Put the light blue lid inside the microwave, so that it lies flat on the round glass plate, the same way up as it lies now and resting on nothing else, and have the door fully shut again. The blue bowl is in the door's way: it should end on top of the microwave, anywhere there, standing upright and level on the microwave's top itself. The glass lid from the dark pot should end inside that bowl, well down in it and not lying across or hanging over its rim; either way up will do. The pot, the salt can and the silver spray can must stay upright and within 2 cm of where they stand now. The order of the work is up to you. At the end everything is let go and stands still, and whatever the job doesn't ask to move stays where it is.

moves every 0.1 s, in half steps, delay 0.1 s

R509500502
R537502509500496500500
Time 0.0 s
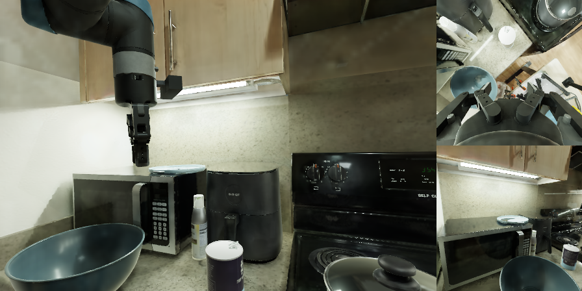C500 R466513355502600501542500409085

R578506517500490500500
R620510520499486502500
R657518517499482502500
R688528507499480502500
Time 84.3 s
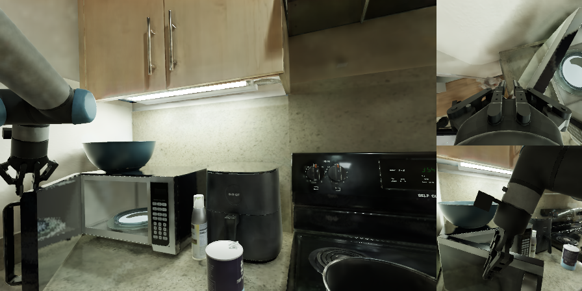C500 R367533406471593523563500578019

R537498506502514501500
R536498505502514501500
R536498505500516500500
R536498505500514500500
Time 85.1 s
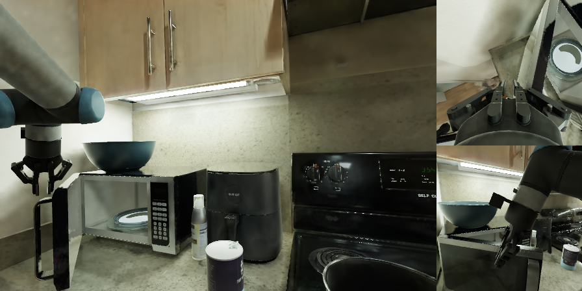C500 R378533408475593527574500567019

R536498510500516500500
R537500509500516500500
R536498510500516500500
R529498506500512500500
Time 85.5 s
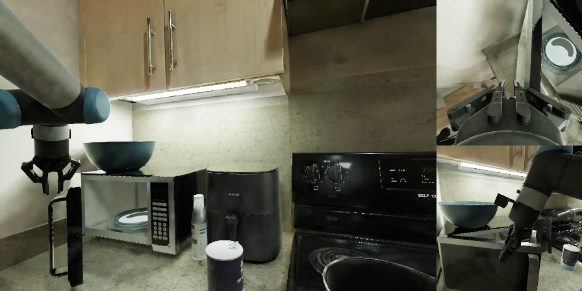C500 R384533409478593529580500560019

R526498509500510500500
R528498511503512500500
R534498513503514500500
R535498515501514498500
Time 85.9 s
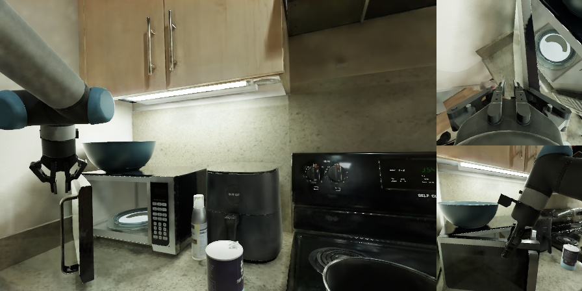C500 R388533411480593532584500554019

R535498515500514500500
R534500516500514500500
R528500514500512500500
R527500515500512500500
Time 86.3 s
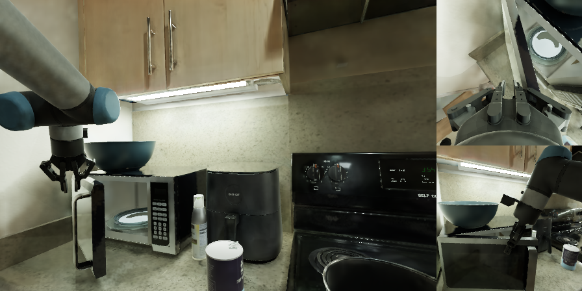C500 R394533414482593533588500547019

R528498516500512500500
R533500520500514500500
R531500522501514498500
R531500522501514498500
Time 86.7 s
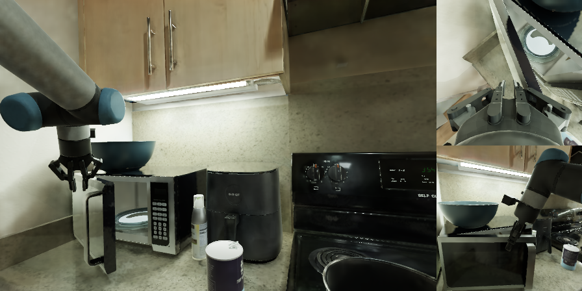C500 R398533416485593534592500540019

R531498522500514500500
R530498521500512500500
R528498522500514500500
R527500524500514500500
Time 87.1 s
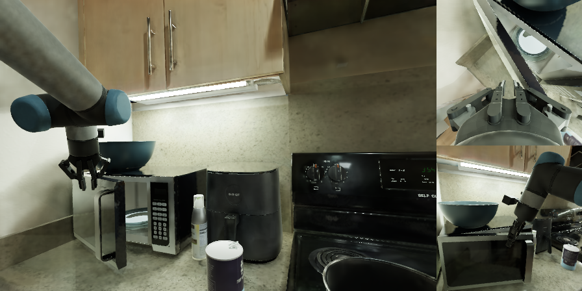C500 R403533420487593535594500533019

R527500526500514500500
R527500526500512500500
R529498525501512498500
R529498525501514498500
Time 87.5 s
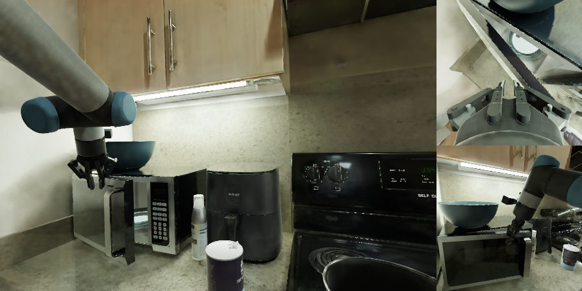C500 R407533424490593536597501525019

R526498522501512498500
R520500517500510500500
R517500517500508500500
R515500516500508500500
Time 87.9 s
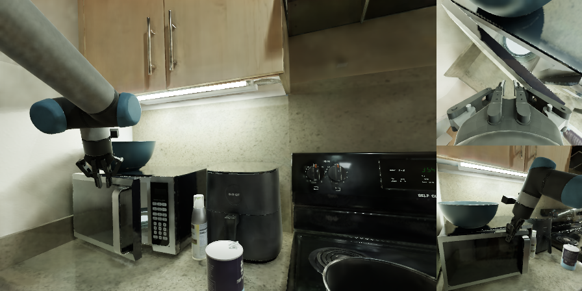C500 R410533427493593537598500519019

R515498519500508500500
R515498516500508500500
R515498516500508500500
R514500515501506498500
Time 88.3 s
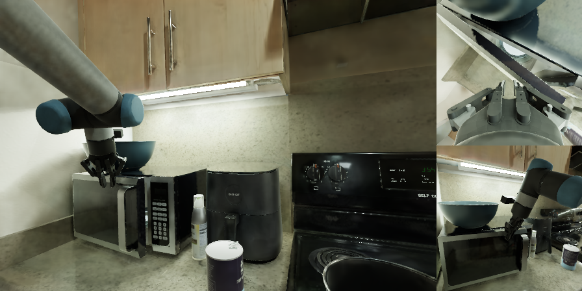C500 R412533430494593537599501514019

R512500513501506498500
R512500513
R511498512500506500500
R509498511
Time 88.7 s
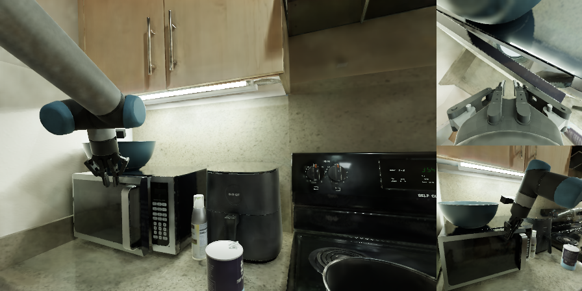C500 R414533432496593537599500512019

R509500508
R508500507500504500500
R508500507
R508500507
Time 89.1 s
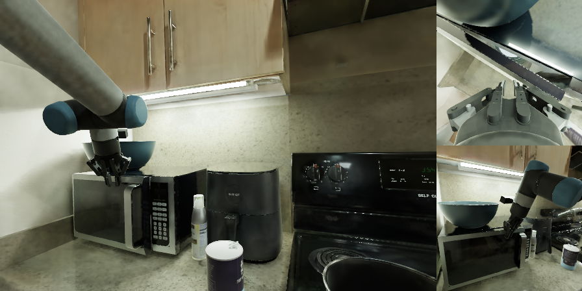C500 R415533433496593537600500509019

R508500507
R506500508500502500500
R506498508
R508500507500504500500
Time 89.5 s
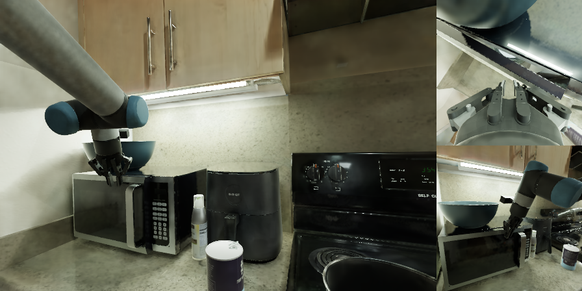C500 R415533434497593537600500508019

R506500505
R506500505
R505498507500502500500
R506498505
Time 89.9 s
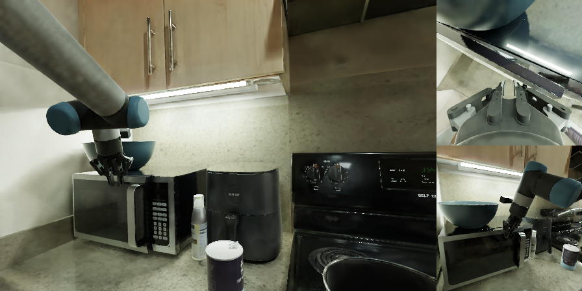C500 R416533435497593537600500507019

R508500507500504500500
R506500505
R505500504
R503500503
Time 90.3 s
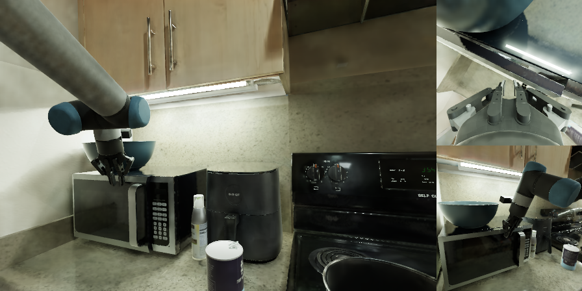C500 R417533435497593537600501506019

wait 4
R503500503
R505500504500502500500
R503500505
R503498505500504500500
R503500505
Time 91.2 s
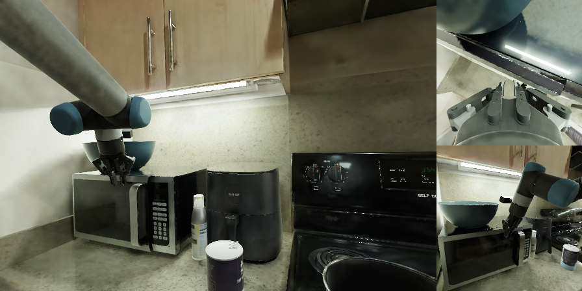C500 R417533436498593537600500504019

R502500504500504500500
R502500504
R502500504500504500500
hold
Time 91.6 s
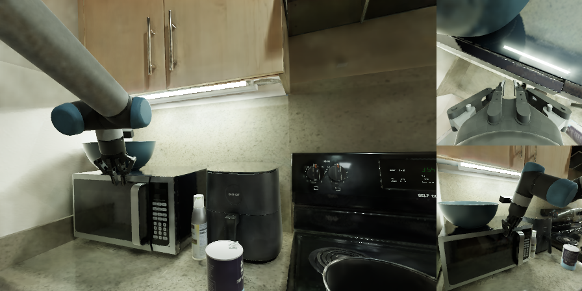C500 R418533437499593537600500502019

R500502503
hold
R500500503
hold
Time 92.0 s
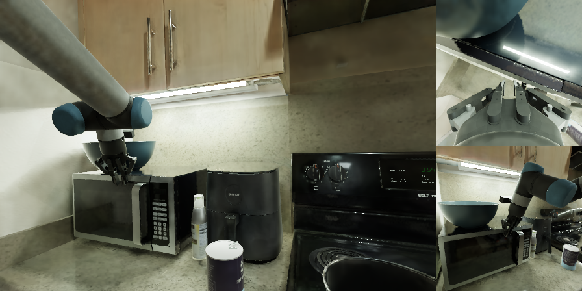C500 R418533438499593537600500501019

hold
hold
R499500502
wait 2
R500500500
R500500503
hold
R500500500
R500500500
hold
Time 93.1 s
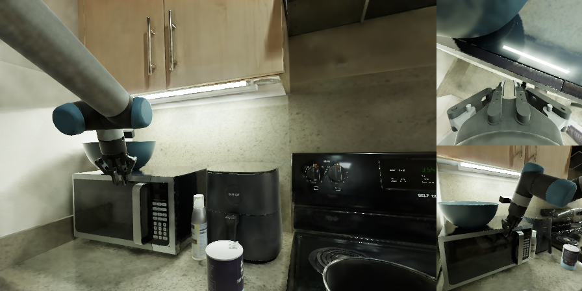C500 R418533438499593537600500502019

hold
hold
hold
R488466471500500500540
R478432443500500500540
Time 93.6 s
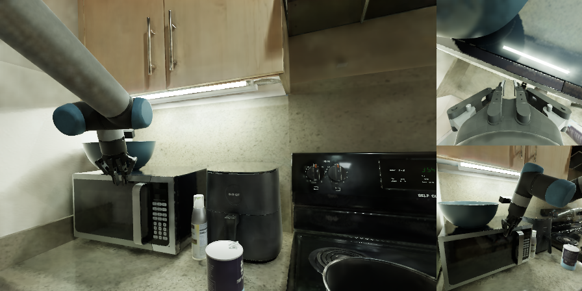C500 R418532437499593537600500502021

R470406421500500500540
R470406421500500500540
R469408420500500500539
R468408421500500500526
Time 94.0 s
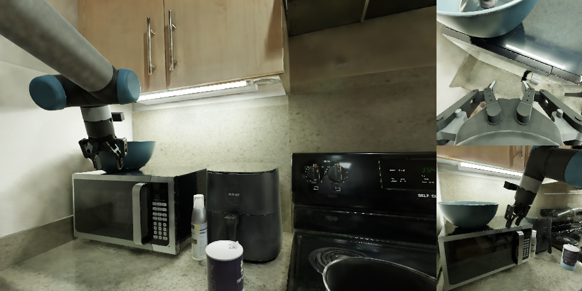C500 R413515423499593537600501502071

R479440450500500500514
R490472478
hold
hold
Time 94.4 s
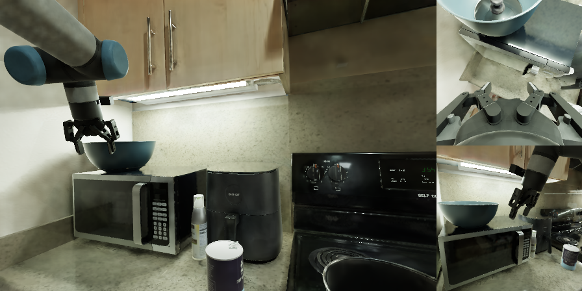C500 R410508417499593537600501502085

hold
hold
hold
hold
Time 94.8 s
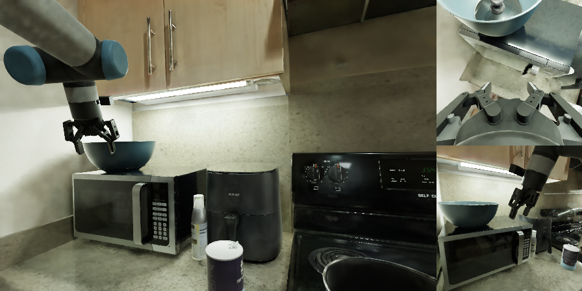C500 R410508417499593537600501502085

hold
hold
hold
hold
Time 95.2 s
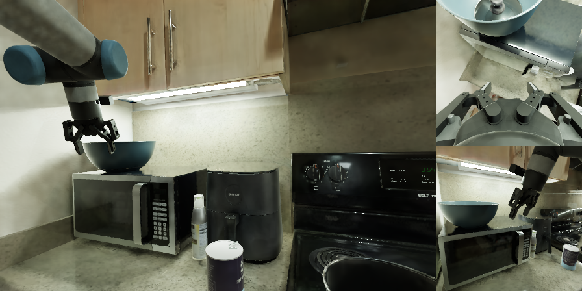C500 R410508417499593537600501502085

hold
hold
hold
hold
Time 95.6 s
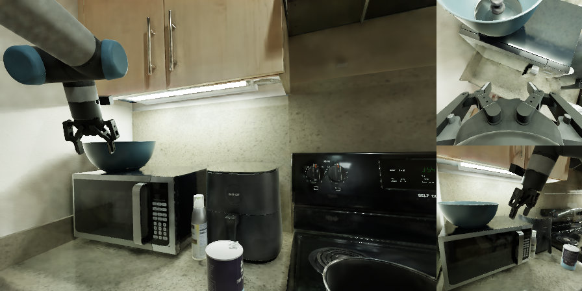C500 R410508417499593537600501502085

done
